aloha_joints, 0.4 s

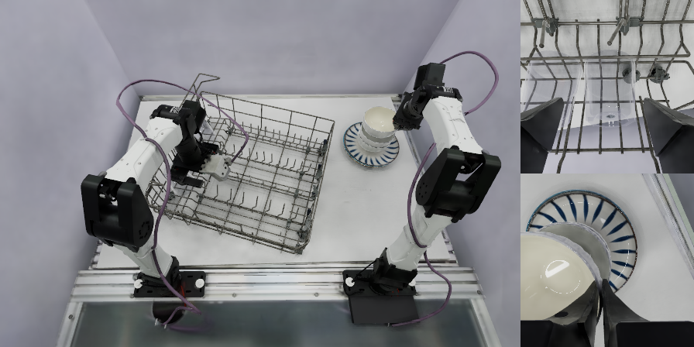R joints -13 111 102 -46 8 16, 465 -421 171, 51 -25 -82, -51 -86 -5, 6. L joints -14 97 84 -77 3 94, 307 259 150, -1 -5 -100, -95 30 -1, 83. Camera -111 43 856, 50 0 -87, -1 -100 0
[-0.240, 1.689, 1.474, -1.349, 0.050, 1.634, 0.94, -0.221, 1.945, 1.781, -0.803, 0.139, 0.282, 0.06]

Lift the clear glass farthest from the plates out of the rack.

[-0.238, 1.696, 1.474, -1.382, 0.040, 1.645, 0.94, -0.231, 1.958, 1.781, -0.770, 0.155, 0.280, 0.00]
